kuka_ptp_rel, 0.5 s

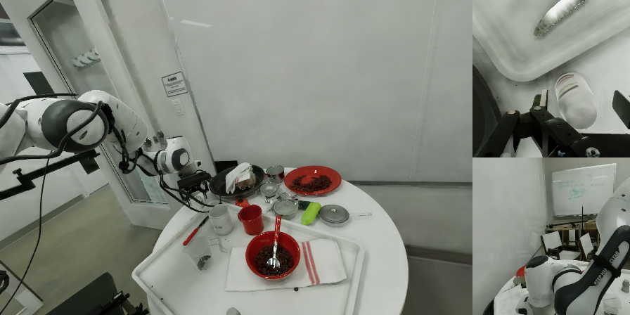R joints 16 53 14 -89 -15 138 -31, 604 320 46, -2 0 -100, -93 37 2, 68. Camera 290 -461 566, 57 72 -39, 70 -68 -24

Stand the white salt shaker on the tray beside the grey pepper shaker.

PTP_REL {A1 0.24, A2 -0.09, A3 -0.36, A4 -0.17, A5 0.42, A6 0.33, A7 -0.25}
